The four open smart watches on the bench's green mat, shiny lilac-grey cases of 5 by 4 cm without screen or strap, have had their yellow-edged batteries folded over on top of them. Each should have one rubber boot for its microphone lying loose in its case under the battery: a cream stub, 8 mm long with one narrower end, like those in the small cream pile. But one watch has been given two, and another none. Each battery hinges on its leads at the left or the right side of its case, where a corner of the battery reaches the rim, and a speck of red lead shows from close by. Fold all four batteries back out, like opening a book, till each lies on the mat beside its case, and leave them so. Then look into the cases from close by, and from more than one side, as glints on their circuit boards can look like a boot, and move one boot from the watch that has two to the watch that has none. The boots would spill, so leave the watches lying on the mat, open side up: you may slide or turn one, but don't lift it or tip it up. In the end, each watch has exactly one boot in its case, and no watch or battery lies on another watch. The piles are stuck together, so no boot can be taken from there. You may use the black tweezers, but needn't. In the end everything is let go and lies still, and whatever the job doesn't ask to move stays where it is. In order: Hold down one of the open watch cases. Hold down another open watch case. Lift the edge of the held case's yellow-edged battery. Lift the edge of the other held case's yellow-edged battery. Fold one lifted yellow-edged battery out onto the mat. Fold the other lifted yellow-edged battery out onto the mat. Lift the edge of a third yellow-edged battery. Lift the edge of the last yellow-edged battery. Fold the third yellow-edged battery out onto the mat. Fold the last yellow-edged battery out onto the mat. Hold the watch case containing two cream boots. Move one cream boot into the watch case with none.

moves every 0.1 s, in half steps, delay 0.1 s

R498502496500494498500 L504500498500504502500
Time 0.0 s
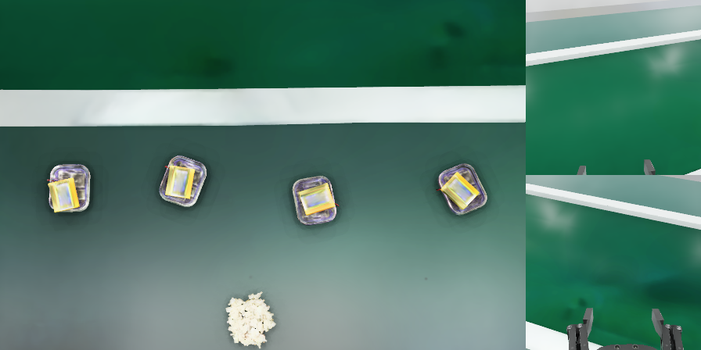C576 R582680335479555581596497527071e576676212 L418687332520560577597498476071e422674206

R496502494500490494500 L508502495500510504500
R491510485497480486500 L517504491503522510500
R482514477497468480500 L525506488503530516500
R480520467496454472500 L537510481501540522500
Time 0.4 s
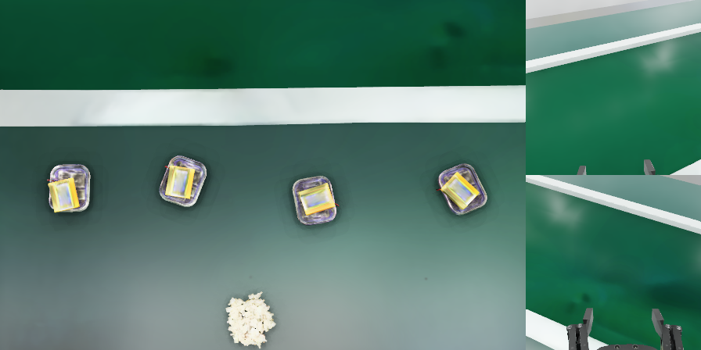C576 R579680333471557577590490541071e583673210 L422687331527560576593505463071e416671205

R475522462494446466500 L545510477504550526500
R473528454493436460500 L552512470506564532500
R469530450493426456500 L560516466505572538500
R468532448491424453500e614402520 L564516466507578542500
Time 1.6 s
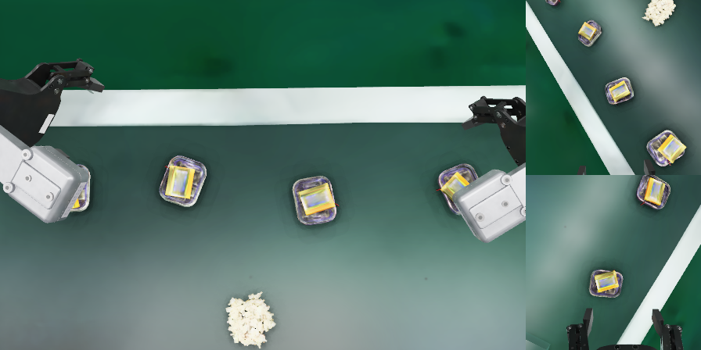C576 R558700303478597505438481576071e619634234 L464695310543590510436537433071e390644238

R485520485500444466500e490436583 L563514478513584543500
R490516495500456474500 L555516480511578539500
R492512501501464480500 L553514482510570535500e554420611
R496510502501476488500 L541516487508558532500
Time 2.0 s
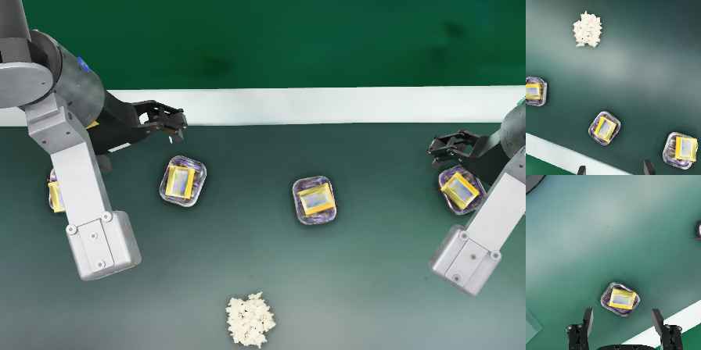C576 R555705299497600500413498549071e617625247 L477699304516599498402516486071e397630262

R500506504501486492500 L533518490508550528500
R500504504500494496500 L524520494505540520500
Re497476514 L516520495505532516500
Re501470512 L506516500503520512500e528468528
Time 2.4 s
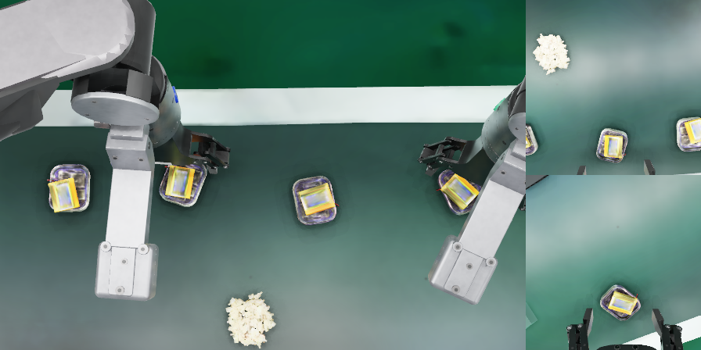C576 R555706299499600499411500545071e616623251 L482703303504600499401504512071e406623273

R504496506 L502510500501512508500e520464523
R502496504 L496502506502506504500
hold
hold
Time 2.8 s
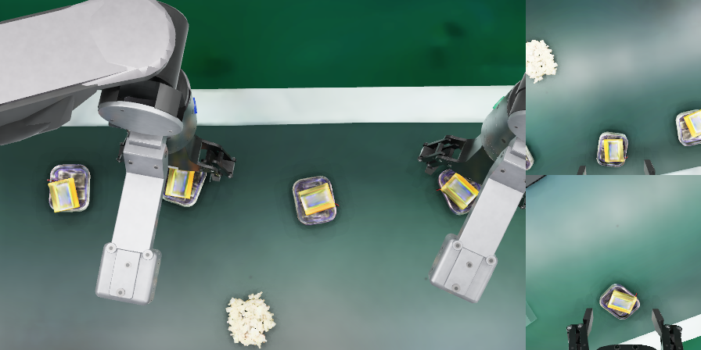C576 R555706300500600500411500545071e616620252 L482704302500600499402501517071e409619276

hold
R502502500500486500500 L500502500
R500502500500470500500 L500504498
R502504502500442500500 L500508494500498500500e505474508
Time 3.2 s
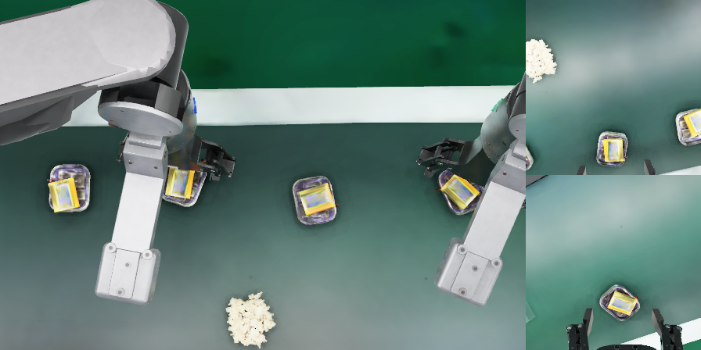C576 R555706300500600500406500535071e616619252 L482704303500600500402500517071e409618276

R500506502500418500500e495480514 L501510492500496500500e507466510
R500506500500410500500e493478517 L498508494
R502504502500410498500 L499510492500498502500
R502504502500414500500 L501512490500496500500e509476507
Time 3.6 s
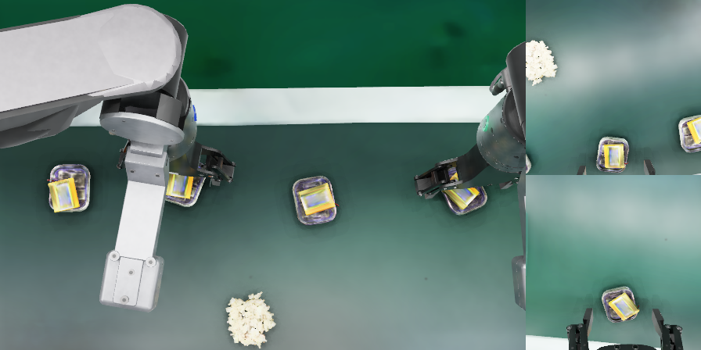C576 R556708300500600500404500471071e615617255 L482706301500600500401500515071e410614277

R500506500500416500500 L503512490e511468509
R498506496498440500500 L498504496
R502500496498458498500 L500504496500498502500
R504494502500480498500 L502502496
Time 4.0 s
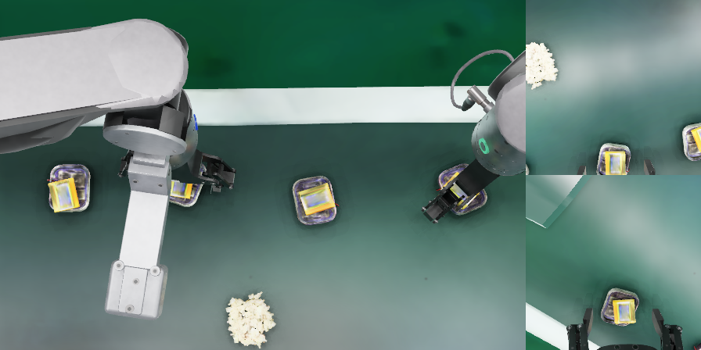C576 R555709300500600500428499431071e614613257 L482708300500600500401500513071e411611278

R502496500 Le506484506
Le506484504
hold
hold
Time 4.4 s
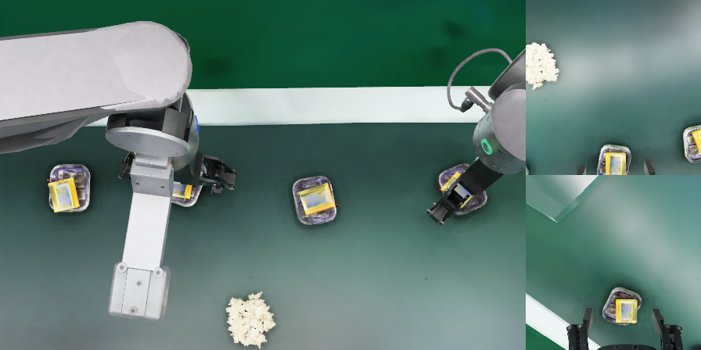C576 R556709300500600500429500430071e613611258 L483708300500600500401500513071e412609278

hold
hold
hold
hold
hold
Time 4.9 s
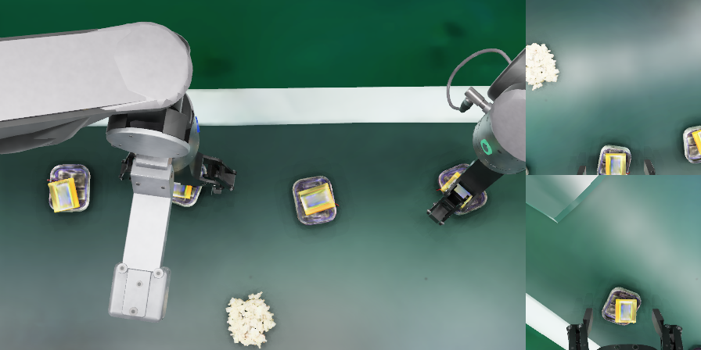C576 R556709300500600500429500430071e613611258 L482708300500600500401500513071e412610278

hold
R500504500 L500506500
R502508500500498500500 L500512500
R502510500 L500514500
R502514498e491478513 L498514502e513484507
R502516500e489472517 L498516502e513482507
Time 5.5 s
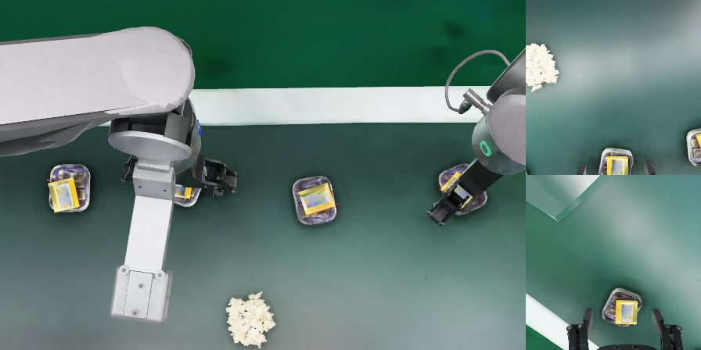C576 R555711299499600499430499429071e613610259 L483711299501600499401501513071e412610279

R506510506 L494512504
R502508506 L496510504
R500508502 L498508504
R502508500e487472515 L498510500
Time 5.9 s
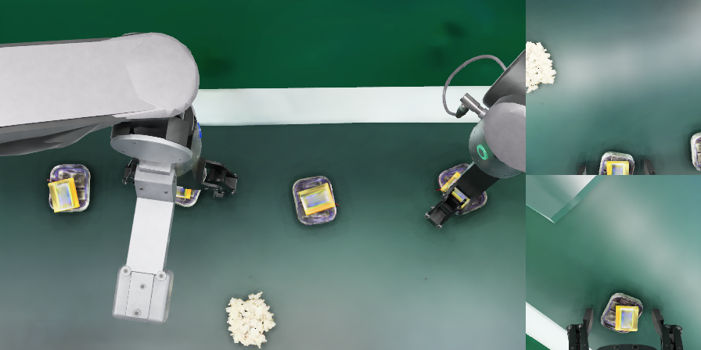C576 R556712300500600500430500429071e611607261 L483712300500600500401500513071e414608280

R502510500e485466517 L500510500e508490503
R507504508 L500510500e510488505
R502506506 L496506504
R500508502 L496506504
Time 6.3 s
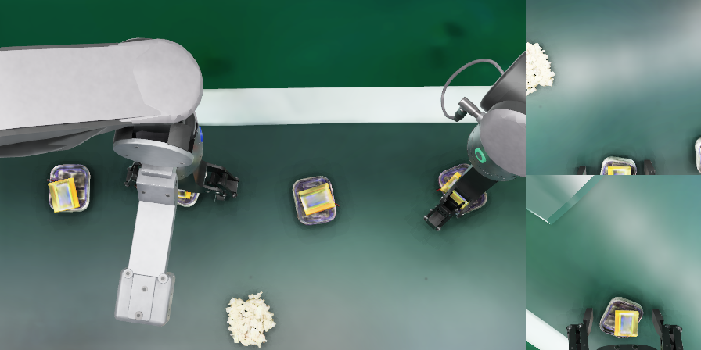C576 R556714299500600500430500429071e609603263 L483714299500600500401500513071e415607280

R500508502e491488509 L498508504
R500500500 L500500500
R500500500
hold
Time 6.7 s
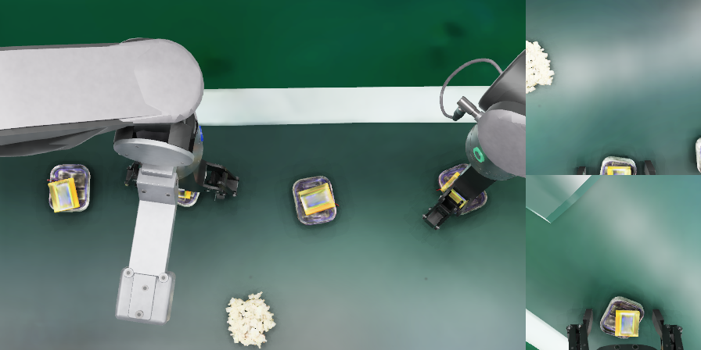C576 R556714300500600499430500429071e608602264 L483714299500600500401500513071e415607280

hold
hold
R498488500 L498488502
R498476498 L498476504500502500500
R496480500502498500463 L497480508500502500463
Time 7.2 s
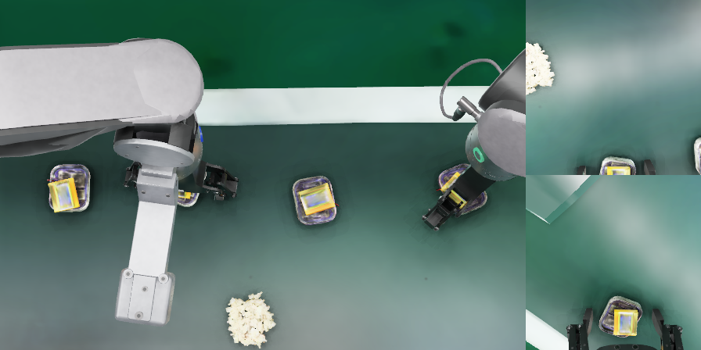C576 R555712299500600499430499429071e608601264 L483712299500600500401500513071e415607280

R492490501502498500463 L495490510500502500463
R494496500500498500475 L496498506500502500475
R496496502500500502487 L498498506502500500493
R498498504502500502487e496488504 L498500504
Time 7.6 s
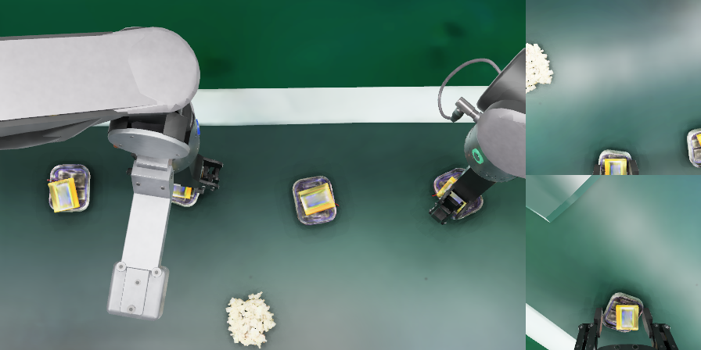C576 R554711299500600499430499428047e608600264 L482711300500600500401500515034e415605280

R500500504502500500487e494488504 L500502502e504488502
Le506488502
hold
hold
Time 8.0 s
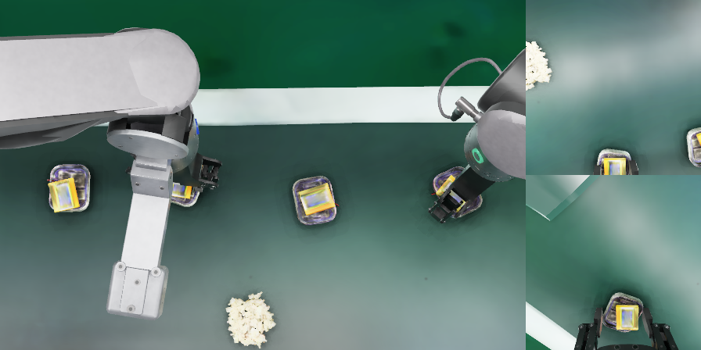C576 R554711299500600500430500428047e608599264 L482711300500600500401500514034e415604280

hold
R500500500500500500514
R500500500500500500507
hold
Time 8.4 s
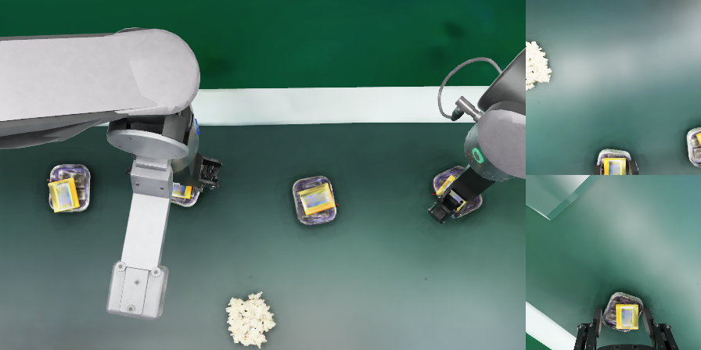C576 R554711299500600500430500428055e608599264 L482711300500600500401500515034e415604280

hold
hold
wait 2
R498496500
R496492500
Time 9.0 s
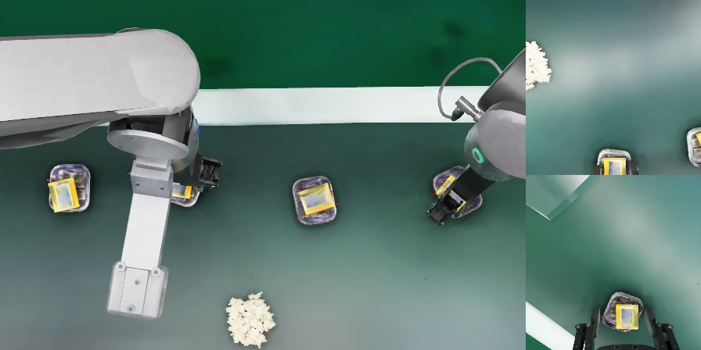C576 R555711299500600500430500428054e608599264 L482711300500600500401500515034e416604280

R492494499500494500500
R490498497500490500500
R492500497500494500480
R496500498500498500479
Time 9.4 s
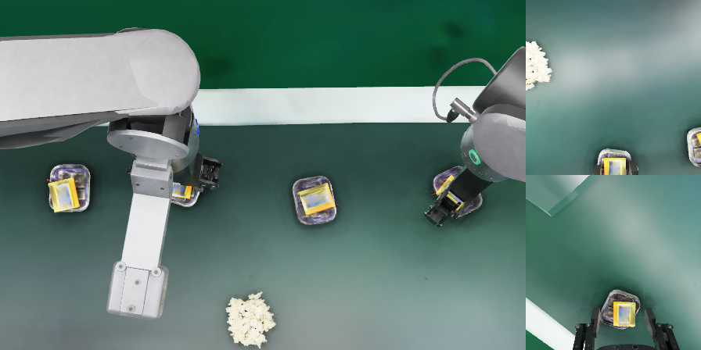C576 R553711299500600500433500426047e607599264 L482711300500600500401500515034e416604280

R498500500500498500487
hold
R498502498
R498504498
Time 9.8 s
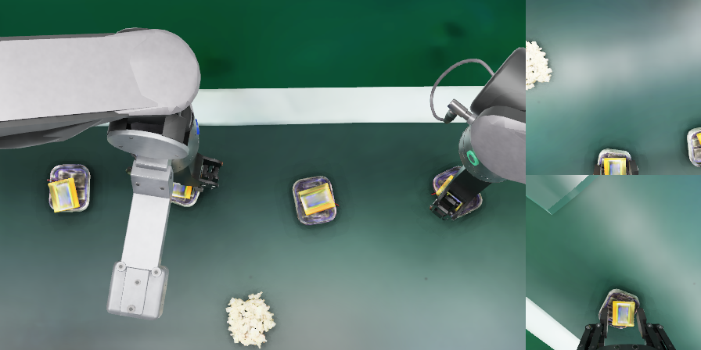C576 R553711298500600500434500425034e607599265 L482711300500600500401500515034e416604280

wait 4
R500502500500500502488 L500500500500500500488
R500502500500500500488 L500498500500500500488
R500502500500502500492 L498498500500500500493
hold
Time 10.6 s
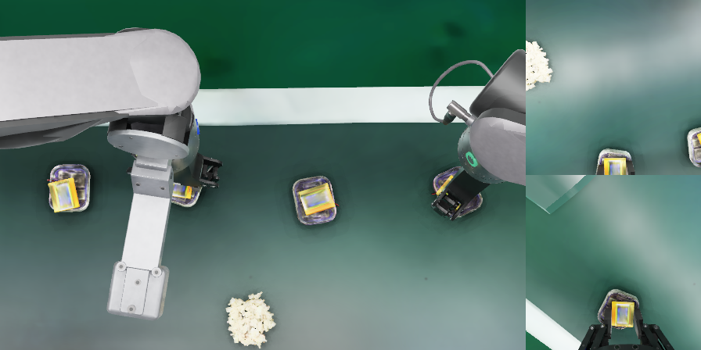C576 R553711298500600500434500425025e606599265 L482711300500600500401500514026e414604280

R500498500505500490500 L498498500495500488500
R500496500510500477500 L498494500490500475500
R496494496516498465506 L492492505488498465507
R494492496519498457500 L490492507485498457500
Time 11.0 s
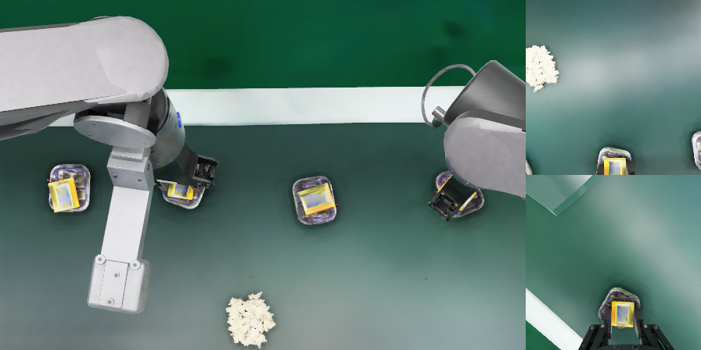C576 R553710299515599507433516427025e599598270 L483710300516598494403517516026e408606276

R492492497519496455500 L488494505483496455500
R492492499519494455500e384496562 L486494505483496455500
R494494498516494465500e405500543 L486496505488496467500
R494498496510496475500 L488500505491496479500
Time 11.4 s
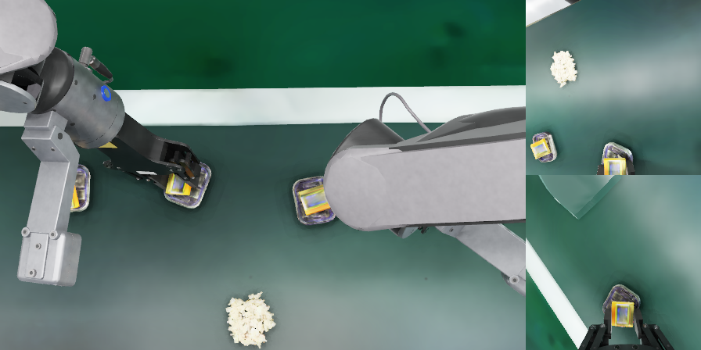C576 R552709298543588520443544430025e582596281 L481708301545588484413547511026e399610270

R500498500505498488514 L496500502495498488514
R500498502502498496509 L494502502498498496510
R506498502495508510515e519482491 L498498500505502512515
R506496502490514525509e559482476 L500498500510506525509
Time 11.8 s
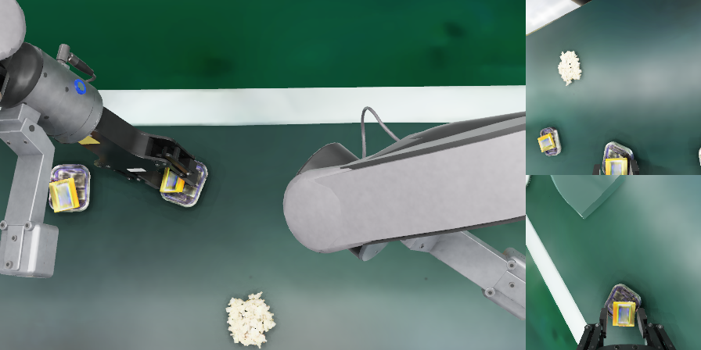C576 R551709297545587519443544431038e580596281 L480709301547587483413549510038e399611269

R517494513487522539506 L512496497517514541506
R519500509481530551500 L514500499522516553500
R517500511480536556500e636542413 L516502497522518555500e582476555
R511502511480538557500e612552412 L510508499522518559500e600486553
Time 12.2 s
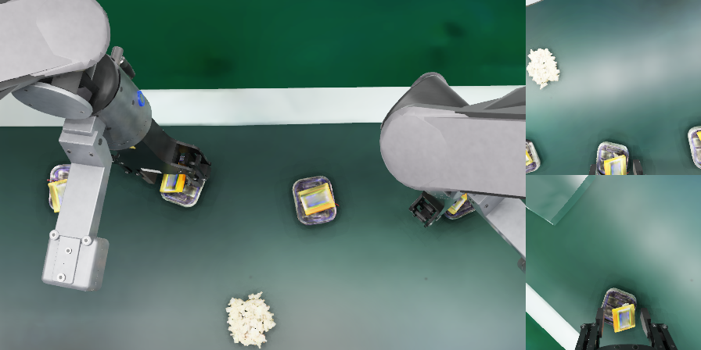C576 R552709298514599502422512438043e598597271 L481709302512599494403513522044e410605277

R504502506480536556500 L508502499520518555500
R504498504479532550500 L506496502519518551500
R494498500484524535500 L491496509515512537500
R488500495491516521500 L485496509509508521500e559458510
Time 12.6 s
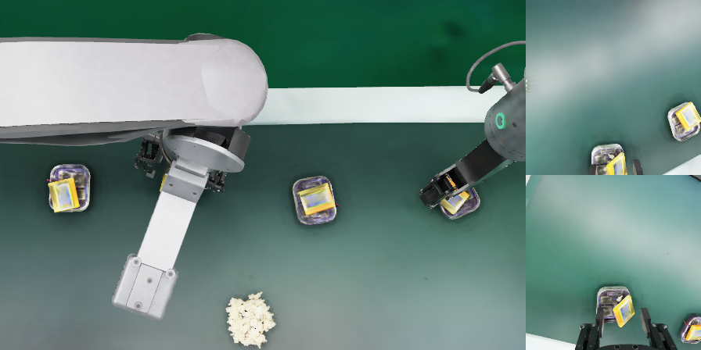C576 R551709299477597488413475457043e612604259 L481709301477597507408476532044e428601284

R485498493497506508500 L481496511505502510500e536452504
R492496495e494482506 L481492511504502506500
R492490497e493476509 L486490507
R494484498 L492488503
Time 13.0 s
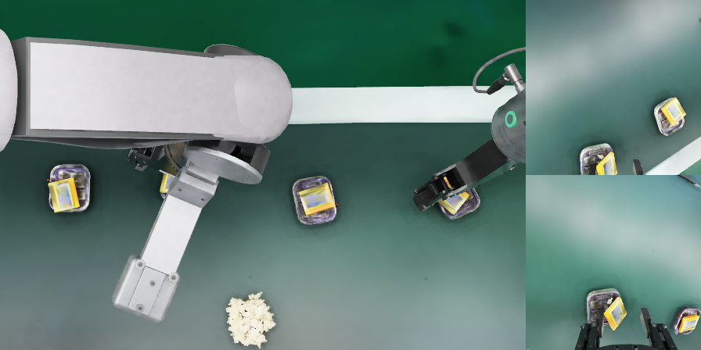C576 R548708297473596487413470460043e613603258 L478708303473596510410471532044e433595285

R492484499 L490486505e506470496
R490484497 L488484503e506466496
R488484495 L485480509
R488484495 L486484505
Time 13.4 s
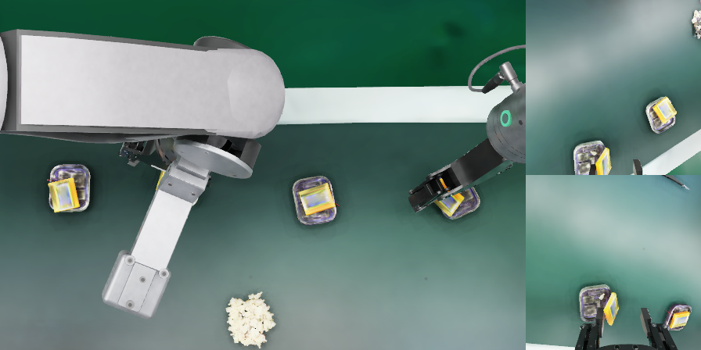C576 R547705296473596487413471460043e613601258 L476705304473596510410471532044e433591284

R486488495 L484486505
R484492495 L482488505
R490500495500500500480 L488498505500498500480
R500508498500500500480 L496506502500500500480
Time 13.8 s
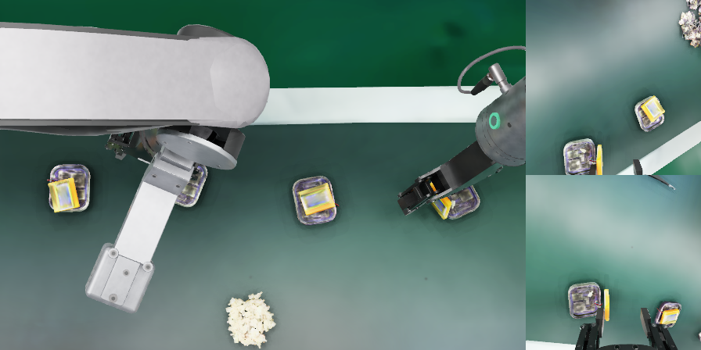C576 R544704295473596488413470460032e612600259 L474703305472596510410471532032e431589283

R496512496500500500488 L492508503500500500487
R489512493 L484508503
R487512489 L480510505
R487516489 L480512503
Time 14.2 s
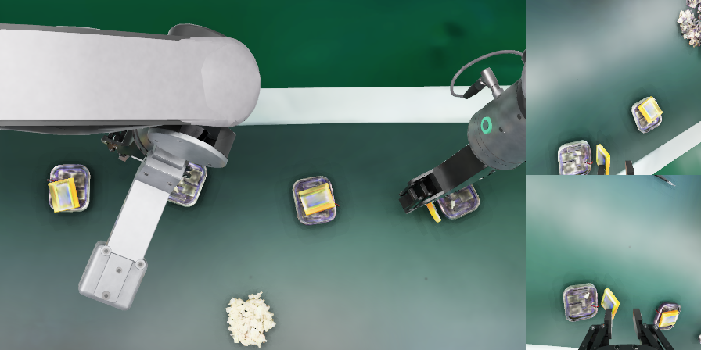C576 R542706295473596488413470460025e611601260 L471705306473596510410471532025e430590283

R491520491 L482514501
R493520490 L486516501
R500520494 L490520501
R502522498 L490520501
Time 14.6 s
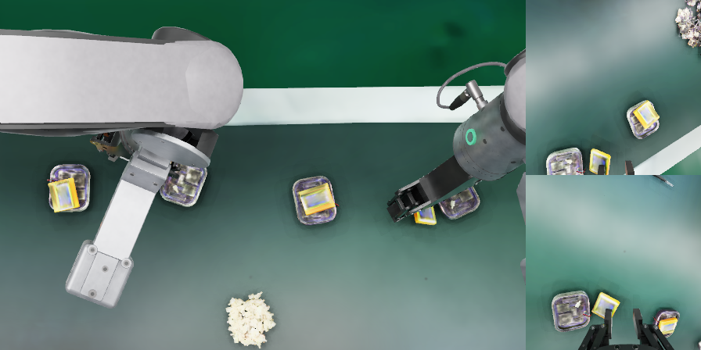C576 R540710294473595488413470460025e610602261 L469708306473596510410471532025e428592283

R504516500 L494520500
R504510498 L498520500e492526503
R504506500 L500514500e490524503
R504504500 L500510496
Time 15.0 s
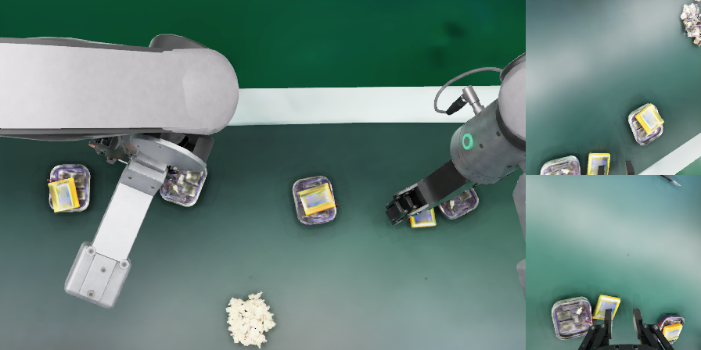C576 R540711293473595488413470460025e610603262 L468711306472596510410471532025e428595284

L500504500
hold
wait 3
R496484500502502494500 L496486498500490494500
R490468501503504490500 L494472498499480490500
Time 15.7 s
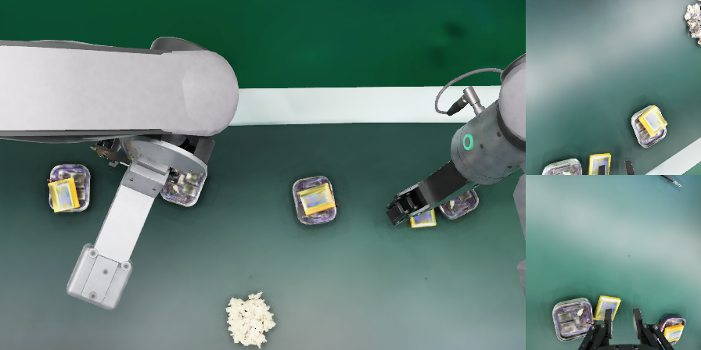C576 R541711293475596488412472462024e608602264 L468711305474596508409472529024e424595282

R450456507509504483514 L471456490499460480510
R419456514512508475514 L451450481500446472510
R401472511512504473509e403478577 L432466477500442470506
R399488511512504475500e389496576 L428482471500444472500
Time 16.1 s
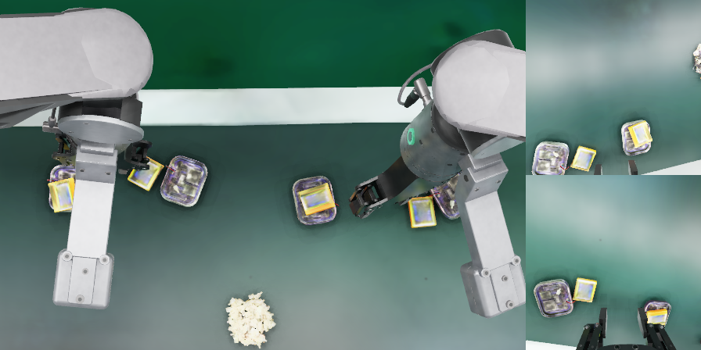C576 R529704296491600496406490467038e598597272 L460703302489599502401489496033e408593274

R420504503507504483500 L444498476499458480500e403530424
R448510502505500490500 L465506484499472486500e434536444
R476508502504500494500 L487506489499488492500
R488502499 L498502494
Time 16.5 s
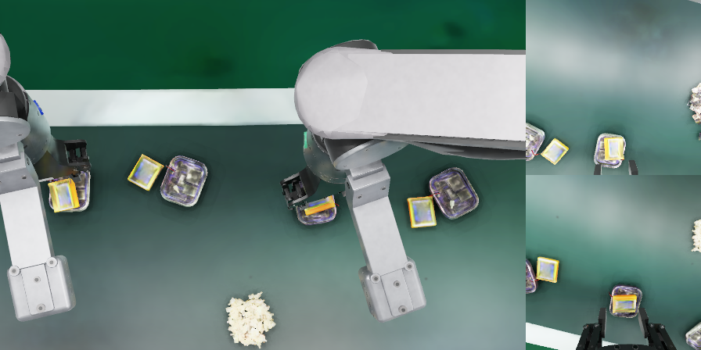C576 R517705296500600500405501469038e584597281 L451704299499600500403499475033e393596263

R496498500 L504498500
R496498500
R496498498
R498498498
R498498498
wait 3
